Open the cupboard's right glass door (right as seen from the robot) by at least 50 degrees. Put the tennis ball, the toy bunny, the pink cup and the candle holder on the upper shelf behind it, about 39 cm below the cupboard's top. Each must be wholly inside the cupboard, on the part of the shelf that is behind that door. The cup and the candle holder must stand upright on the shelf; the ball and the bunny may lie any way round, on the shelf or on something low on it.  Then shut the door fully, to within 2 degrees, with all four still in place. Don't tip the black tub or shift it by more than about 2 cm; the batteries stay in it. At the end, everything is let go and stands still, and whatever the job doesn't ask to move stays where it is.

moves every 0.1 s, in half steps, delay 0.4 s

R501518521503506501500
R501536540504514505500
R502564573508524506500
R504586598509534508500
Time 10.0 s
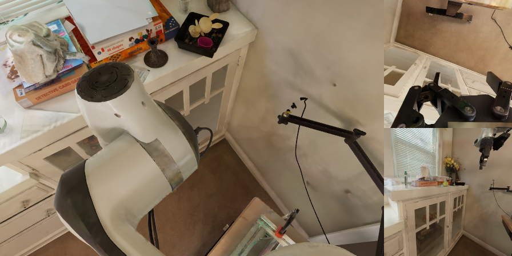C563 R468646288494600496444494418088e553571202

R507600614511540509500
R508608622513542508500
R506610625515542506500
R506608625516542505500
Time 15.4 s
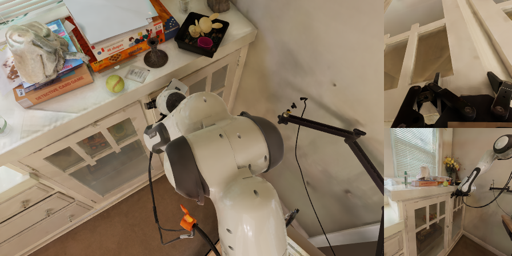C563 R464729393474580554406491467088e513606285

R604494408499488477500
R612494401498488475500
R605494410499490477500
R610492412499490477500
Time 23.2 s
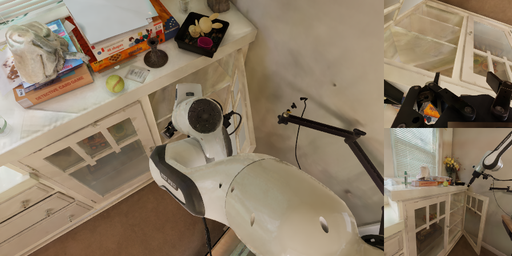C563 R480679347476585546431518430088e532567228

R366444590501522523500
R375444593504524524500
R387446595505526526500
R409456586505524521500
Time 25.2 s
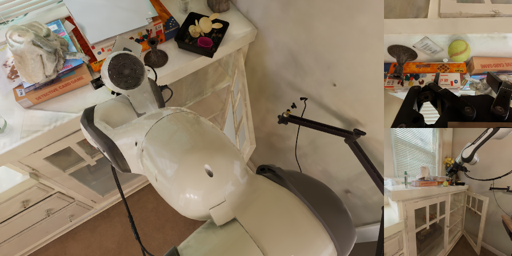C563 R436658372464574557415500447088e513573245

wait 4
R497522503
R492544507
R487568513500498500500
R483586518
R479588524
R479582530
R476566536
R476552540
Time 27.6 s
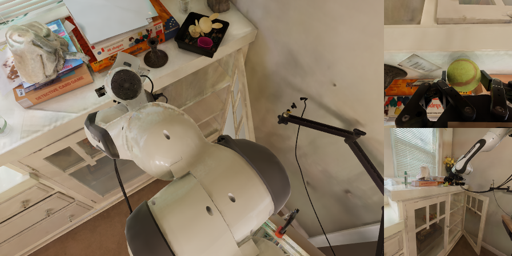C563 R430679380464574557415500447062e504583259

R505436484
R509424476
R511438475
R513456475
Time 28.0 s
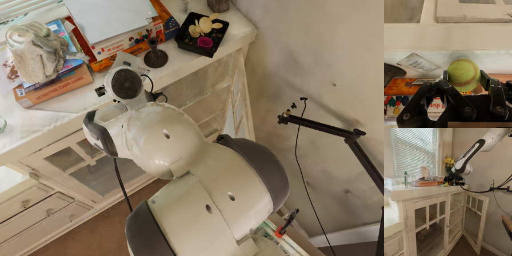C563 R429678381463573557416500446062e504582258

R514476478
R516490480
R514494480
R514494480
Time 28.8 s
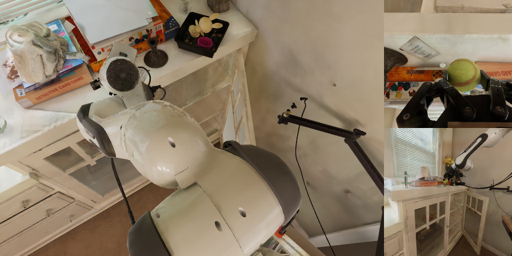C563 R429670380463573557416500446062e506580255

hold
hold
R497502505
R497502505
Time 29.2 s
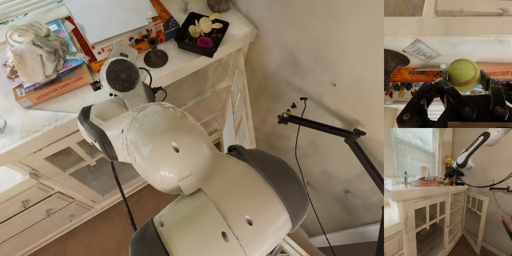C563 R431668378464574557416500446062e507578253

R497502505
R497502505
R497502505
R497502505
R497502505
R497500505
R526502502498504501490
R552502499498508501490
R599502494494514502490
R634500484493520504490
R657504478491524505490
R666510471491526505490
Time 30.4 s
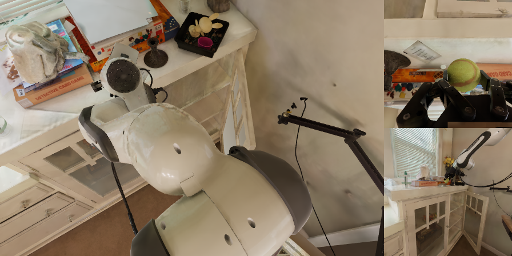C563 R432669378465574557415500447062e508578252

R658536474491526505490
R647560478491526503490
R621590491490524501490
R602612501491522499490
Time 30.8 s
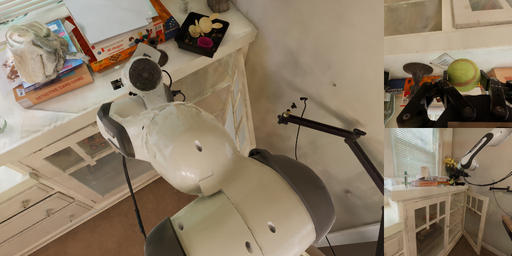C563 R453672379471577557409497458062e513576251

R583628514491522499490
R572640524490520497490
R562648534491520499490
R553650545491518499490
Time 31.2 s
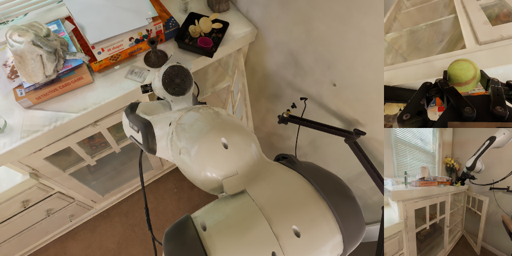C563 R474683377479581555404494472062e516575252

R537652559494516502490
R523654568497512503490
R502654573501508504490
R486656578504506505490
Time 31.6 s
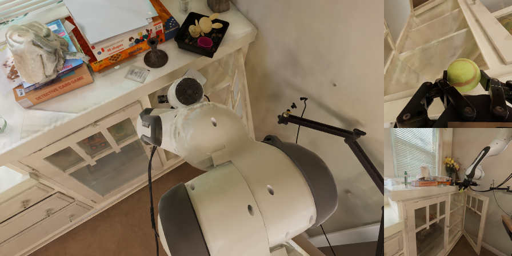C563 R485705378486586550402493483062e514582263

R471654582506502506490
R461654585507500508490
R458650588510498509490
R459646590510496509490
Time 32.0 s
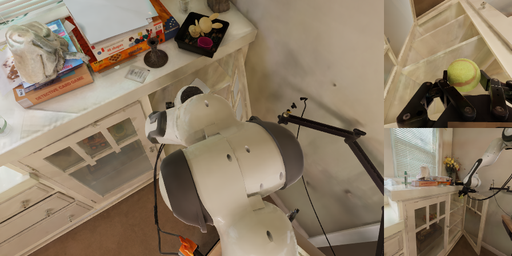C563 R488728385488587547401493488062e512596277

R461628591511494507490
R463612595512494504490
R459588596514492504490
R452570596513490502490
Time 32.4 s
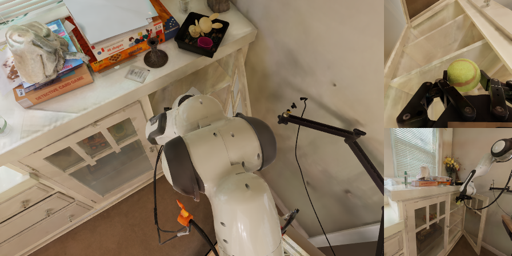C563 R481750392485587546401489488062e511616290

R450554595513486500490
R449540593512486498490
R454532589512486498490
R459528584511486496490
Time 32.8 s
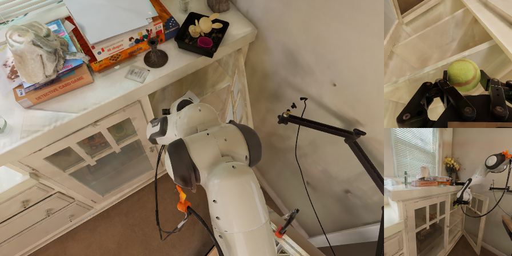C563 R477765402482585549402488485062e510635295

R466532573511488496490
R471534565509490497490
R478536552508494499490
R481534544508496499490
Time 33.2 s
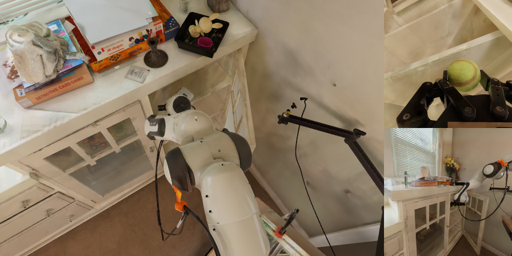C563 R470769413479584551403489479062e508649296

R488524534506498500490
R492514526
R496506518504500501522
R499500515504502501522
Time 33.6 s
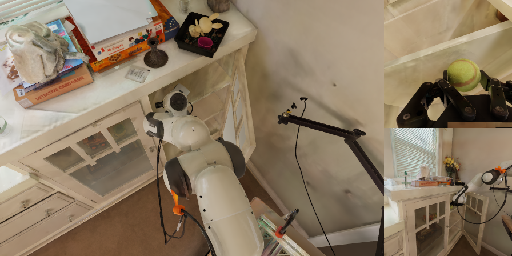C563 R466774419478583551404490475062e506661294

R500500513503502501522
R501500510503502501516
R502504506500502500507
R503506501
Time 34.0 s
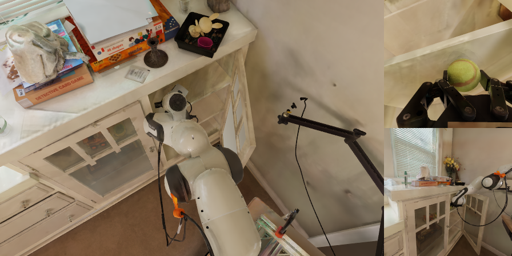C563 R465775421478582553404491474068e506668293

R502504499
hold
hold
hold
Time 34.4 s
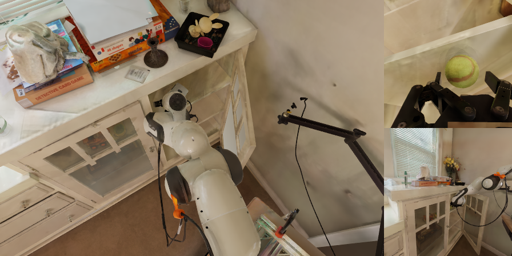C563 R465775422478582553404491475084e506669293

hold
R504490492503500501500
R506480485
R511466475505500503500
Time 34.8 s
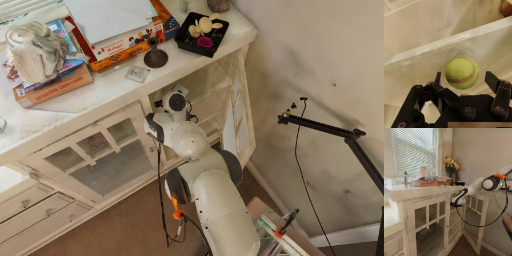C563 R465776422478582554404491475084e506669293

R513454464508498504500
R519444451506498504500
R524438439
R533438423
R539438411492494496500
R551440394487494494500
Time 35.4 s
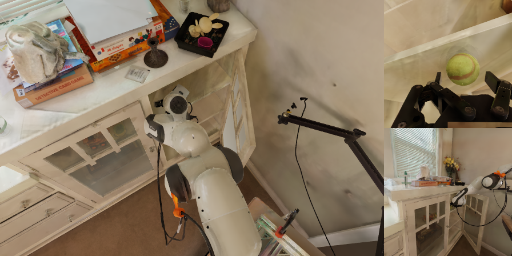C563 R467772421478578558403490477084e507664294

R558438383485494492500
R564432373482494491500
R570428364482494491500
R572404364482494491500
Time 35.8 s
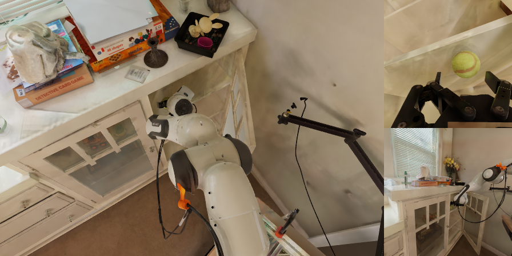C563 R473767416478579558403489478084e511650297

R570384364485494492500
R554350387491492492493
R540324406495490491493
R524310427499486492489
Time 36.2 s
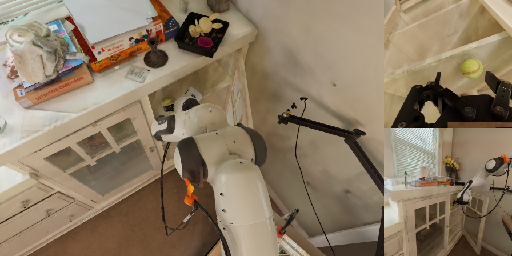C563 R483761404481584551402490481084e516632296

R513306439501486491494
R514310447501486491490
R515316451503486490495
R514320455502486489491
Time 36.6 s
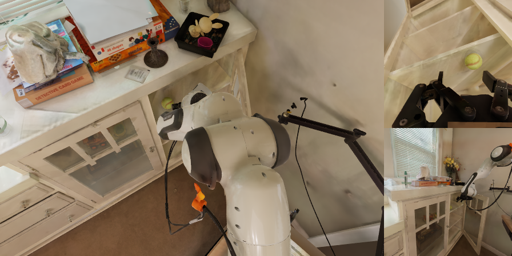C563 R491740398483585551402492481076e520612290

R512324456504486488494
R512326462505488490490
R514330466507490489495
R522338484510494492493
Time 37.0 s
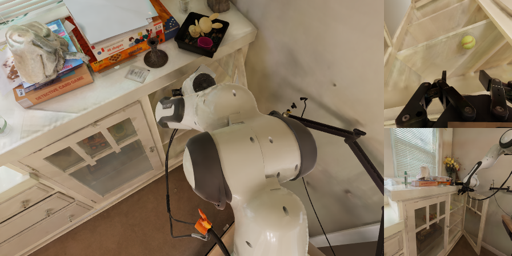C563 R493712399483583553403495478065e522594278

R530346500511500496500
R543362526515508499495
R549374551518512502500
R553396571520516504500
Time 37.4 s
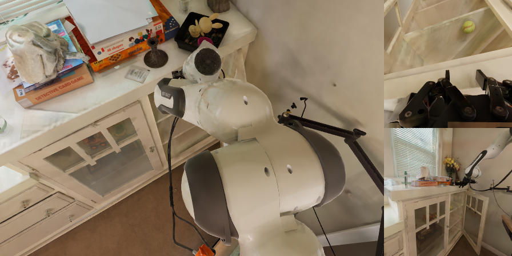C563 R495685401485581557403500475055e522583267

R551416582523518505500
R540440575520514504500
R528460569518512502500
R510480547513506502500
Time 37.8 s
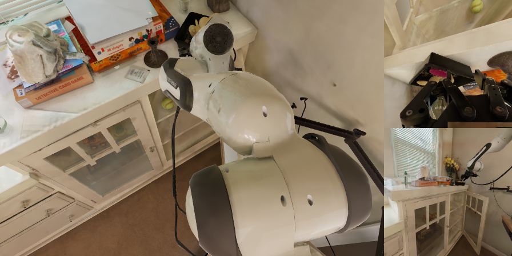C563 R504664409488574566402501482050e524579261

R497494528511502501500
R487500513506498500500
R487500504506498498500
R487498500
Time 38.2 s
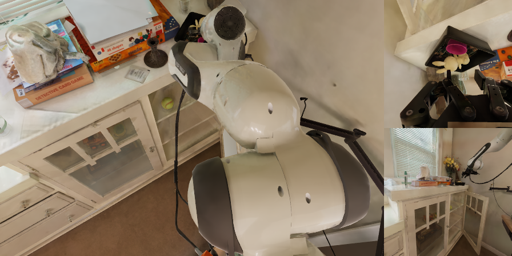C563 R512655419493569572400499491050e524581264

R487498500
R490500497
R497504497
R501504496
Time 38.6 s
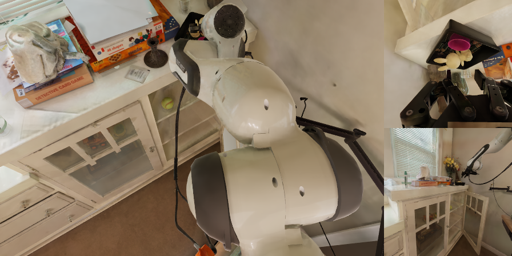C563 R512655421493568573400499491050e523582266

R502504493
R502502493
R502502493
R502500493
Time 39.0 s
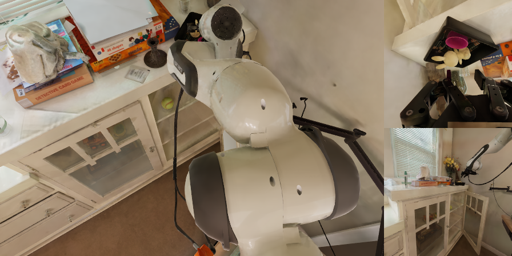C563 R510654422493567574400500490050e523582266

R501498496
R501496496
R501496496
R501496496
